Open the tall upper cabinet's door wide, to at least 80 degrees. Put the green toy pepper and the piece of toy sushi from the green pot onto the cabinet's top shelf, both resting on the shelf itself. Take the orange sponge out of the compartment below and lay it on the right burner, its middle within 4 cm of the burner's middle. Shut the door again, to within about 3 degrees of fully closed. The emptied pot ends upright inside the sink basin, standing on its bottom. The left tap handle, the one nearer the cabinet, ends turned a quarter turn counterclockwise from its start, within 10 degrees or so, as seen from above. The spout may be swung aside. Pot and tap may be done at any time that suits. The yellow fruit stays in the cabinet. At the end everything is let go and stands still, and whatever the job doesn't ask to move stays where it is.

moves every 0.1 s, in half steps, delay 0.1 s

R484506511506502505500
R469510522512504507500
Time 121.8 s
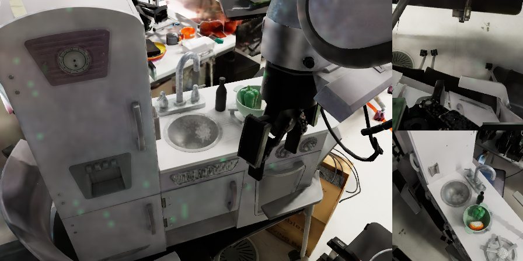C542 R527603333495599488429488430088e619525261

R447520539520508513500
R431528548527510515500
R429530550529510514500
R428532553531510514500
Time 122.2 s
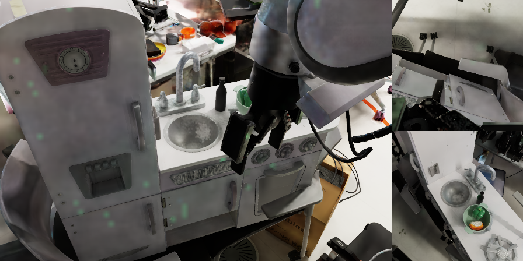C542 R520605338488599496428489432088e617525262

R427532557532512516500
R429528557532512516500
R429530557532512516500
R427528557532512516500
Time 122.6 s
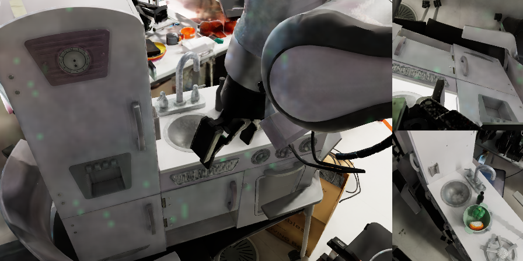C542 R509609346481597512425493434088e613525265

R429528557530512516500
R427528557530512516500
R427528562530512518500
R430526559530510516500
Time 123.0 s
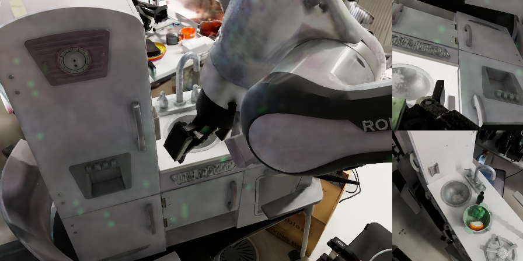C542 R498613354474593527422497437088e608525269

R431526556528510517500
R438524550525510515500
R442518544521508515500
R447512541517506514500
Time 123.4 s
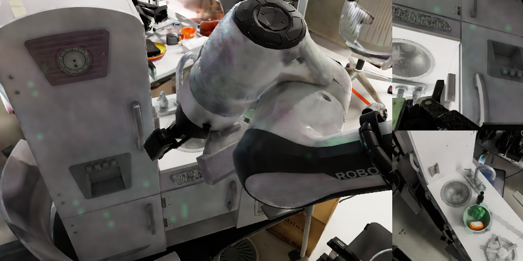C542 R489617361469586541419500441088e602526275

R453506537514506512500
R463500530511504509500
R468498524509504508500
R471496523509502508500
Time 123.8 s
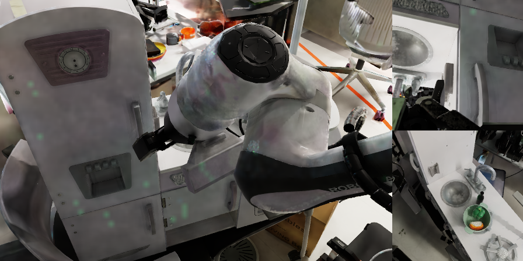C542 R484620364467582548418500443088e599528279

R473496523509502508500
R473498523509502508500
R474500524508502506500
R474502524506502507500
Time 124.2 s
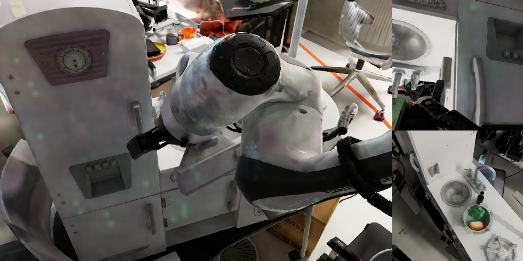C542 R482620366466579551417501444088e597528281

R477500521506500507500
R482498518504500505500
R488496514
R488494510
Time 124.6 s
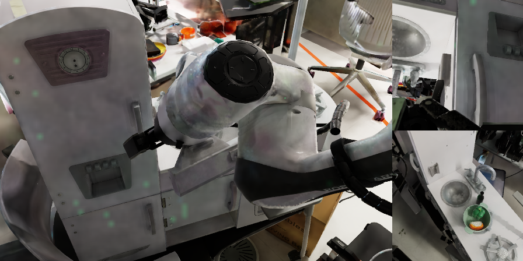C542 R480621367466578553417501445088e596529283

R490494509
R490494509
R492496507
R493498504
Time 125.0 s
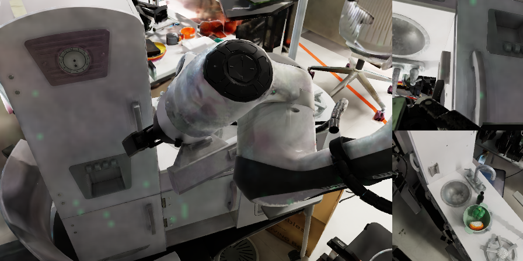C542 R479620368465577553417500445088e595529284

R496500501
hold
hold
hold
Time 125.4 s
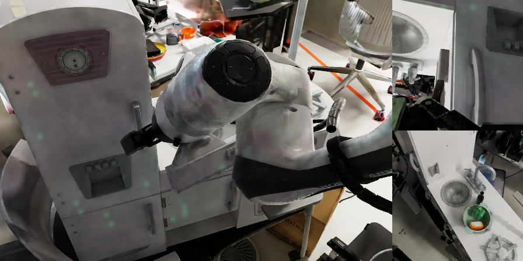C542 R479620369464577553417500444088e595530284

hold
R495504510500502500467
R489510518500502500467
R474524539500506500470
R461538558500510500481
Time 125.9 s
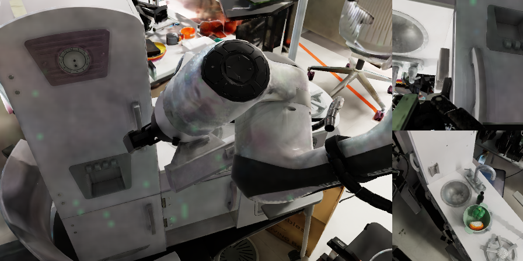C542 R478620370464577554416500445070e594530285

R467534550500508500491
R461540558499510498500
R456540563499510498500
R465526550501510498500
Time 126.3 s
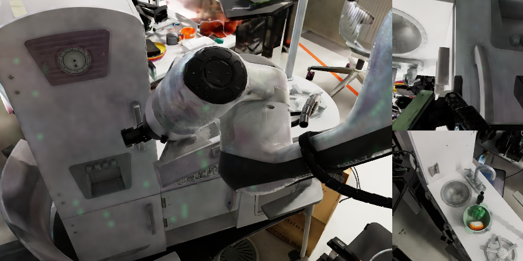C542 R473626377465576555415499448056e588534292

R469522545501508496500
R475518537501508496500
R485510527501508496500
R493504519501506496500
